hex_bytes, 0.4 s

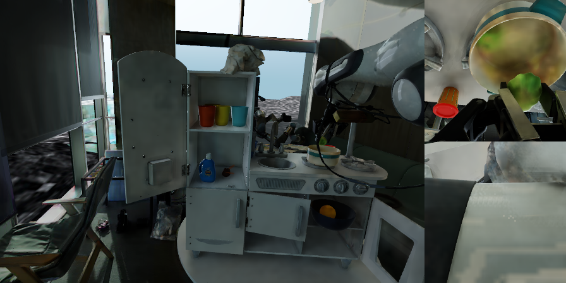R 462 198 933, -6 91 41, -99 -2 -12, 42. Camera 318, 1 23 97, 100 -3 0

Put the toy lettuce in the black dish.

7FC8037F68037F07FBF9E
